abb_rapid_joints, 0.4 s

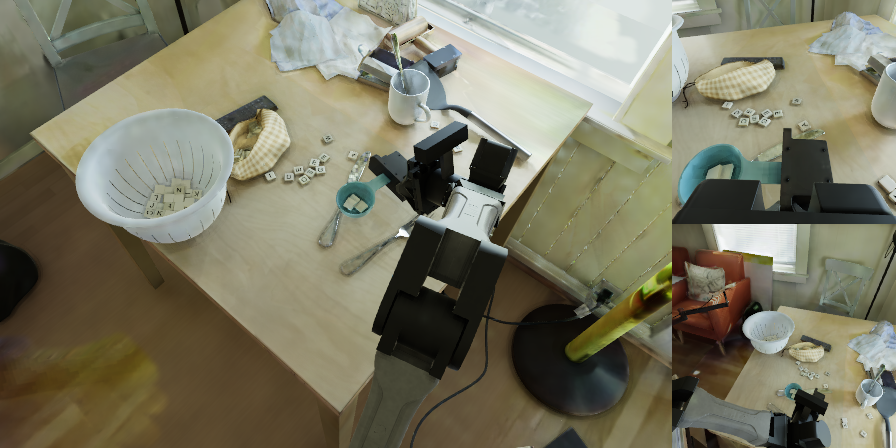R joints -33 135 98 -10 -57 -38, 523 -189 89, 77 50 -40, 52 -85 -7, 7. Camera 6 -5 819, 53 -6 -85, -12 -99 0
MoveAbsJ [-33.1,135.4,98.1,-10.2,-56.9,-38.5], vmax, fine, tool0;
g_MoveTo 7.3;

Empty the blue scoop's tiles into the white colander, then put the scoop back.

MoveAbsJ [-33.1,135.4,98.5,-11.0,-57.3,-38.9], vmax, fine, tool0;
g_MoveTo 0.0;
